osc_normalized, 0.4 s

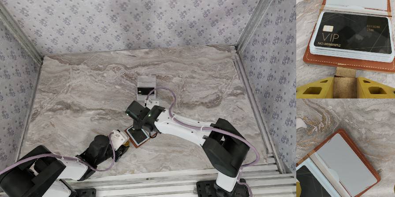R 286 -36 73, 38 -2 -92, -10 -99 -2, 92. L 221 86 14, 51 -61 -61, -77 -64 0, 20. Camera -40 -20 913, 47 -1 -88, -6 -100 -2

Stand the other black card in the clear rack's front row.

[-0.005, 0.150, -0.041, 0.147, 0.179, -0.535, -1.00, 0.000, 0.000, 0.000, 0.000, 0.000, 0.000, 0.63]
